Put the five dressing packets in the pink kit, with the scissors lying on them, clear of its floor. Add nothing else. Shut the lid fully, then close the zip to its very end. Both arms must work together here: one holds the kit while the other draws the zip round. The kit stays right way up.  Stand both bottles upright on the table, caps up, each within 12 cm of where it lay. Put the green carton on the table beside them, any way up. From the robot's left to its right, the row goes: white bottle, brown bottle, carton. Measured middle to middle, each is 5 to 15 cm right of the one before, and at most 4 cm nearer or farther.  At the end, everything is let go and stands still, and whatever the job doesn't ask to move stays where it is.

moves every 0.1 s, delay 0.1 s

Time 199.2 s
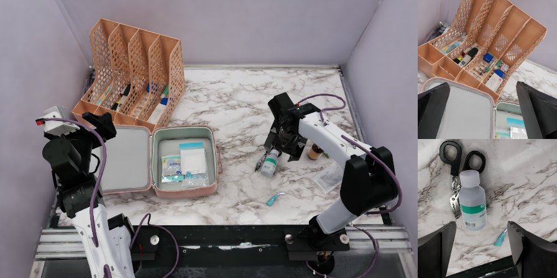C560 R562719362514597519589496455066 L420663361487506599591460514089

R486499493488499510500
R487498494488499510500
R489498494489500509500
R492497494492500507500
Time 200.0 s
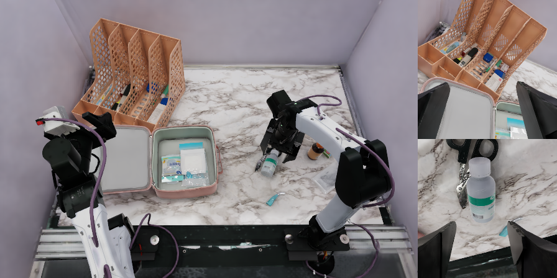C560 R558719361506599510590499457066 L420663361487506599591460514089

R498497498496501503500
R499498498497501502500
R499500498
R500500498
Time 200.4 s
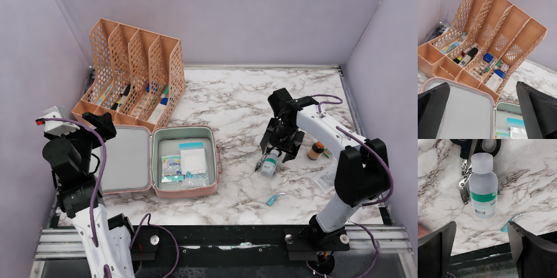C560 R558718361504600507590500456066 L420663361487506599591460514089

hold
hold
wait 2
R500505500494500503500
R500509499487500506500
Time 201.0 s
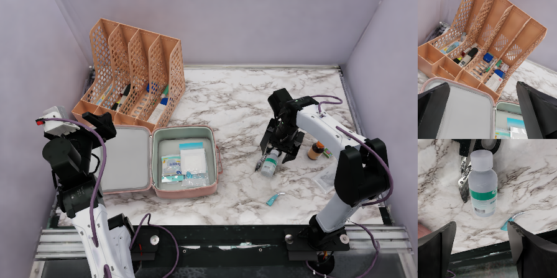C560 R558718360503600506590500456066 L420663361487506599591460514089

R500513498481500509500
R498515496477499510500
R496513492476498512500
R495510490476497513500
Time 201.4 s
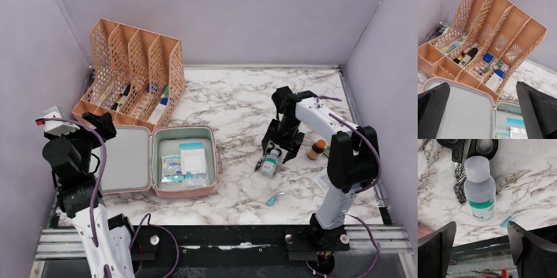C560 R559724362496599487589498455066 L420663361487506599591460514089

R495509489476498513500
R495508488475498513500
R495517489482498510500
R495526489488498507500
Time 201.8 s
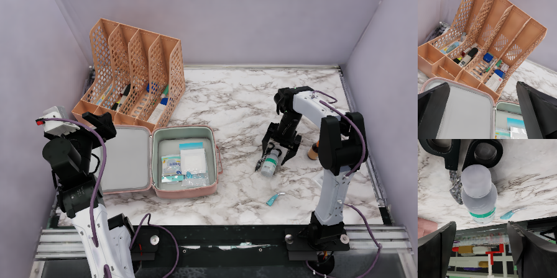C560 R558729362486593467590498456066 L420663361487506599591460514089

R496524489493499504500
R496522491496499503500
R497517493498500502500
R497513494
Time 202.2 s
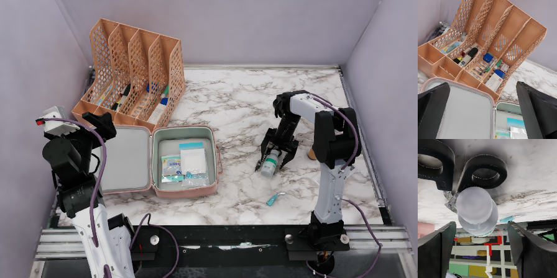C560 R558735360484591463590498457066 L420663361487506599591460514089

R497509494
R497506495
R498506494497500501494
R498505493497500501494
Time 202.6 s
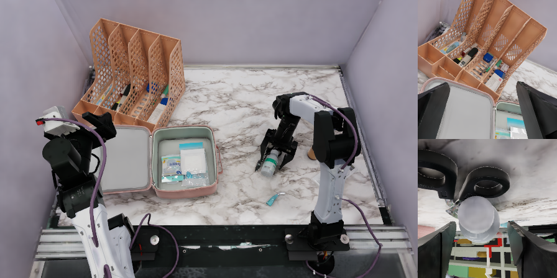C560 R558736361484592464590499457065 L420663361487506599591460514089

R498505492497500501488
R498504493497500501488
R498502495498500501488
R499501498499500501488
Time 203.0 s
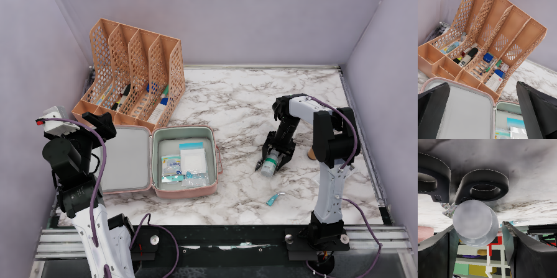C560 R558737359483591462590499457049 L420663361487506599591460514089

R499500499500500501488
R500500498499499500488
R500500499500499500488
R500500499500500500494
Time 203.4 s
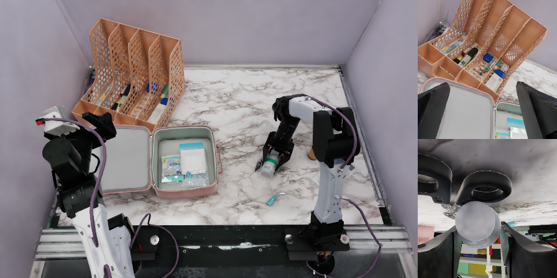C560 R557737359482591462590499457045 L420663361487506599591460514089

R501500499499500499494
R500488499500500499494
R501476499500500499504
R501466499
